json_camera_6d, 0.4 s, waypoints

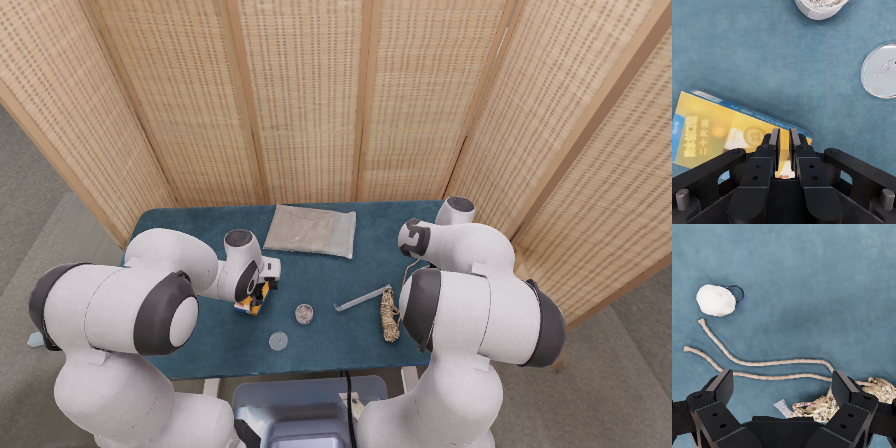R 308 159 1114, -3 64 76, -20 75 -64, 85. L -252 244 1120, -1 64 77, 7 77 -64, 10. Camera 1098, 2 -64 -77
{"right": {"position": [0.308, 0.159, 1.114], "rotation": [0.980, 0.167, -0.107, -0.197, 0.746, -0.636], "gripper": 0.085}, "left": {"position": [-0.252, 0.244, 1.120], "rotation": [0.997, -0.048, 0.057, 0.073, 0.768, -0.637], "gripper": 0.010}}

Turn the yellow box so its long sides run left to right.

{"right": {"position": [0.341, 0.152, 1.170], "rotation": [0.972, 0.194, -0.131, -0.233, 0.740, -0.631], "gripper": 0.085}, "left": {"position": [-0.279, 0.210, 1.148], "rotation": [0.927, -0.277, 0.252, 0.374, 0.715, -0.591], "gripper": 0.005}}
